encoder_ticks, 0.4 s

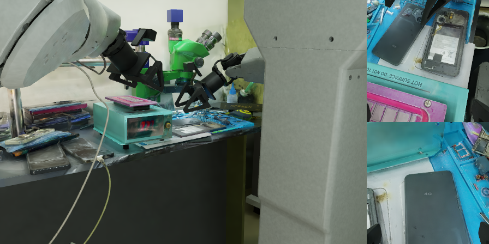R joints -6 -27 29 93 -1 -20 49, 507 -34 56, 24 78 -57, 95 -31 -3, 87. L joints -10 46 -16 -118 4 31 51, 414 143 147, 23 -68 -70, -96 -29 -4, 89. Camera -350 567 273, 79 -56 -25, -58 -82 0
1985,1743,2374,3105,2037,1819,2609,87,1939,2566,1866,703,2093,2396,2633,89

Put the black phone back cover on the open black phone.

1925,1764,2418,3040,2052,1841,2657,83,1995,2581,1818,726,2078,2374,2689,89
